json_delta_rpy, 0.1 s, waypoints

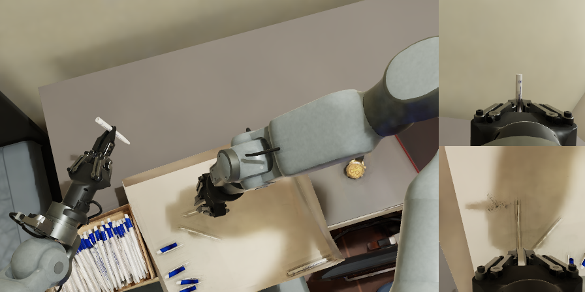R 345 -38 56, 1 37 -93, -100 2 -1, 12. L 519 79 213, 76 -65 -4, -55 -67 50, 9. Camera 152 -24 1248, 25 -8 -96, -32 -95 0

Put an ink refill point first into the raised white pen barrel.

{"right": {"position": {"x": -0.9, "y": -1.2, "z": -9.0}, "rotation": {"roll": -0.8, "pitch": 0.1, "yaw": 0.4}}, "left": {"position": {"x": 0.4, "y": 0.4, "z": 0.7}, "rotation": {"roll": 0.1, "pitch": 0.0, "yaw": 0.1}, "grip": 0.00}}
